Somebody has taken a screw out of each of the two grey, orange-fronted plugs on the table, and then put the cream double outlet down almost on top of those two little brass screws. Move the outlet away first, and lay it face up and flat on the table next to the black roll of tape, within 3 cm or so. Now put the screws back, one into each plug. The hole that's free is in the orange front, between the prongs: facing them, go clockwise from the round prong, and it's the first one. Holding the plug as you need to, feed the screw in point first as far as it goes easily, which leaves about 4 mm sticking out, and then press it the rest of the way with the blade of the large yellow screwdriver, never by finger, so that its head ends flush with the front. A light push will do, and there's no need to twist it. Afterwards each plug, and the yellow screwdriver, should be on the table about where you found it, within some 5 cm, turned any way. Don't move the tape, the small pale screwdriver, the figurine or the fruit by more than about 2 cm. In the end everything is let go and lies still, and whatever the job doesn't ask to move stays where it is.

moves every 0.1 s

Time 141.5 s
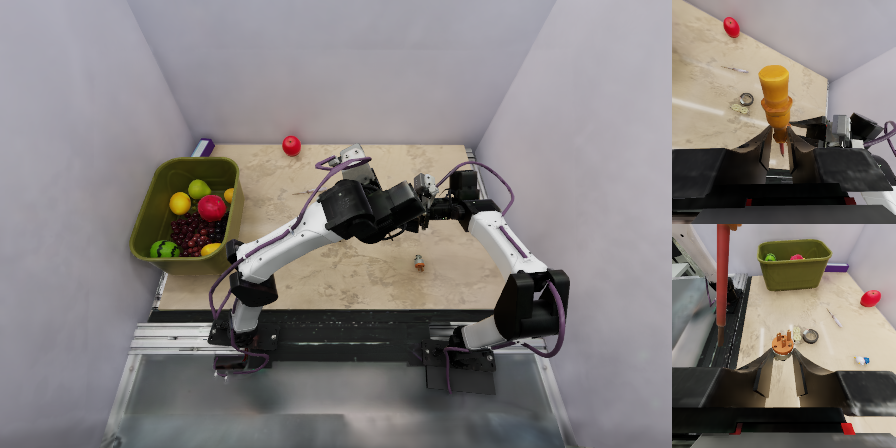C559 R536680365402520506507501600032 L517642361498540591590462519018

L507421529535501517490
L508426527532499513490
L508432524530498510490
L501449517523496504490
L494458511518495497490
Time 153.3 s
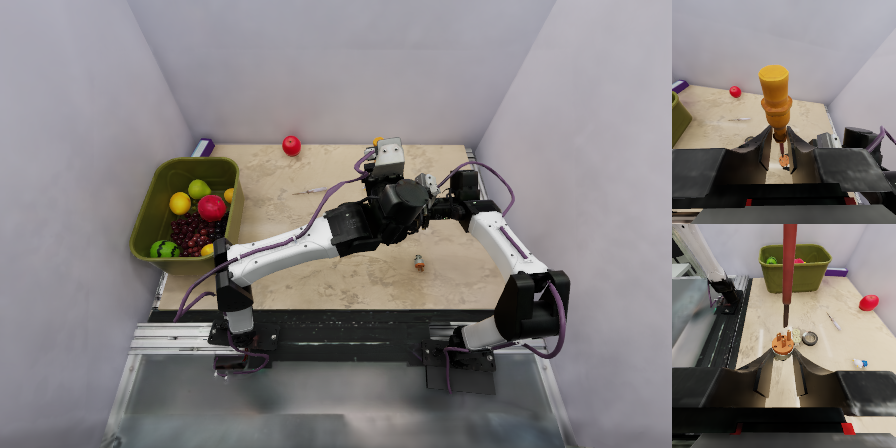C559 R536679365402519506506499600032 L523629369498505600598479503018

R501504501 L487470500503497487490
R501504501 L489480500503498491490
R501502502 L494491501501498495490
R500502502 L500501502
R500502502 L504510503
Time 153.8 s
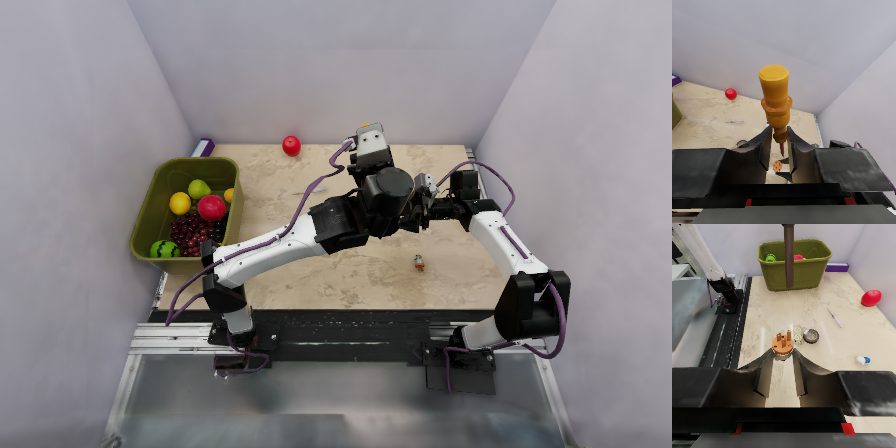C559 R536680365402520506507501600032 L518620368496501600594466504018

R500502502 L506512503499500504490
R500502501 L506511502499500504490
R500502501 L507511501499501504490
L507511501499501504490
L505510501499501504490
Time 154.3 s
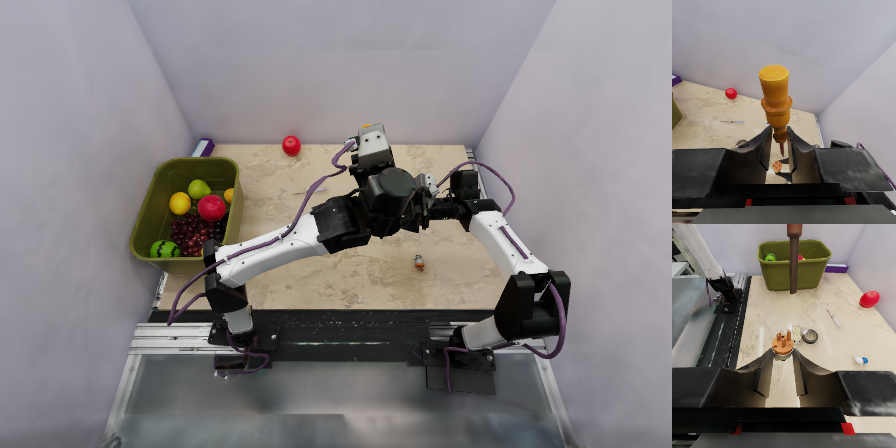C559 R536680365402520506507500600032 L519621369495501600594467505018

L504507500499501503490
L502505500
L501502500
hold
hold
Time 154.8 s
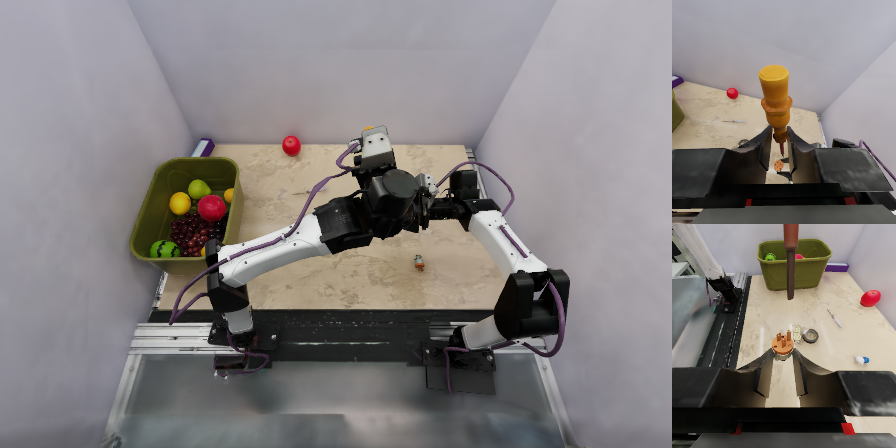C559 R536680365402520506507501600032 L519623369495502600595469505018

hold
hold
hold
hold
R503508504499502493490 L494501499498499499490
R507516508498504485490 L489502499495498498490
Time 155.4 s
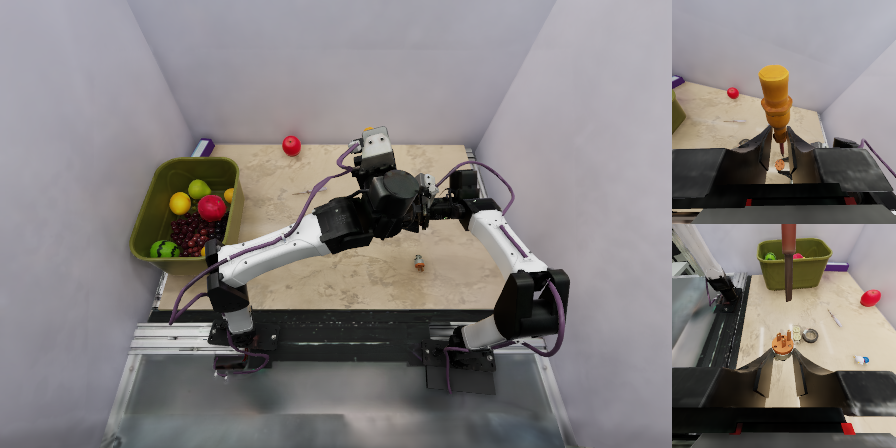C559 R537680366403522507507500600032 L519624369496503600595470505018

R510523510498505480490 L479512497490497495490
R513530509496506477490 L471520496487495493490
R512530503496505479490 L469527494487495494490
R512529503496505479490 L467537493485494495490
R512527503496504480490 L468541492484494495490
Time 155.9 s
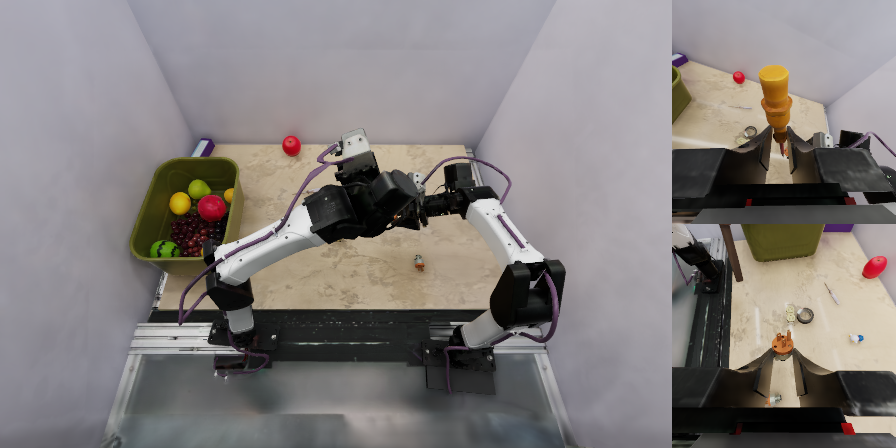C559 R541688369411543511513501599032 L511632368492518598593466514018

R512525505497504480490 L466539491484493493490
R513526506497505479490 L465538490483492492490
R514527506497505478490 L464538489483491492490
R513524506497505479490 L464534488484491491490
R514524508498505479490 L465532488485491490490
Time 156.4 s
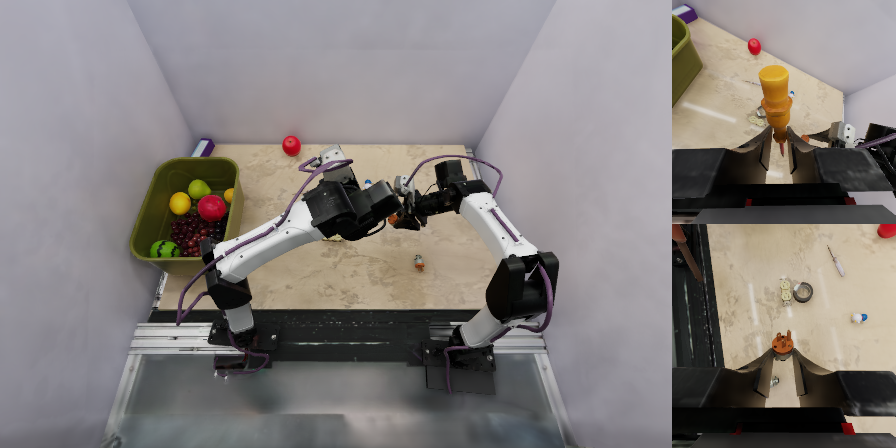C559 R544695372423562513517500599032 L502649365485540590589467530018

R515525508498505478490 L466531487485491490490
R515523507498505480490 L471528488486492490490
R516523508497505479490 L476530488486492490490
R517524509497506478490 L480533488485492490490
R516521508498506479490 L484530489486493491490
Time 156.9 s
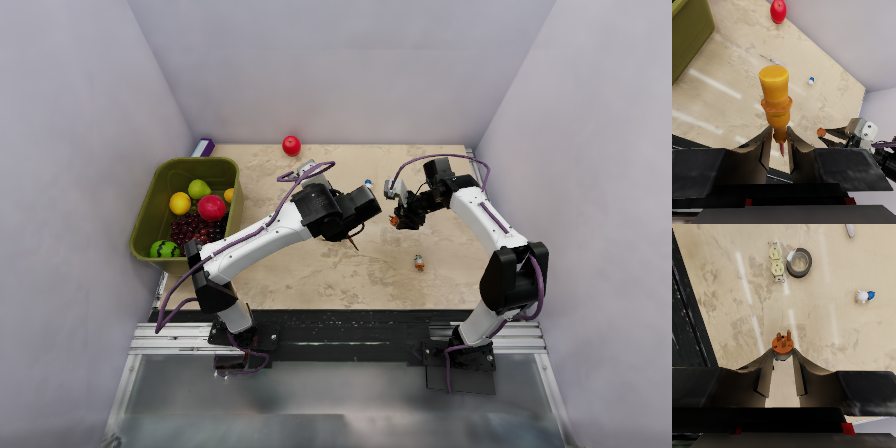C559 R548702375439578514520498598032 L492664361480560578583468546018

R516523507497506478490 L488531488486493490490
R517523507497507478490 L491533488485493489490
R516519507498507480490 L494528489488493490490
R518521507498508479490 L498529490487493489490
R519521507498508478490 L503530490486492488490
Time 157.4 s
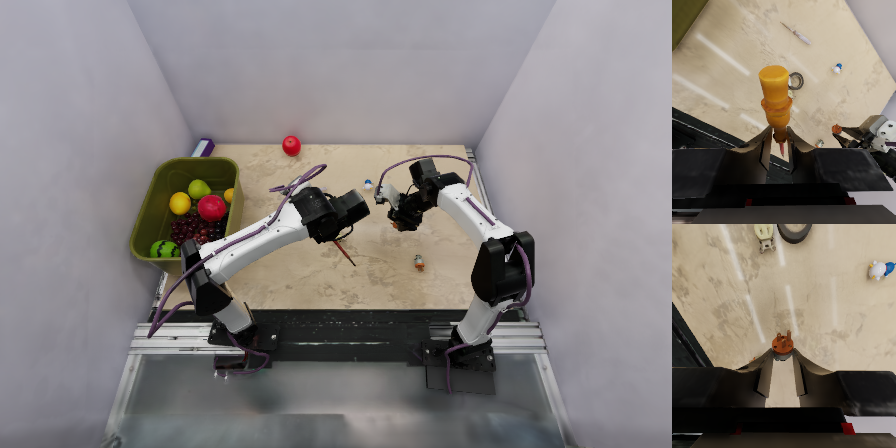C559 R552709377457589514522496597032 L488677357478574563577473558018

R517517508498507480490 L503527491488493489490
R517518508498507479490 L506530490487493489490
R519519507498508477490 L510532489487493489490
R518517506498508479490 L511529490488494490490
R518518506498508479490 L514531490487493490490
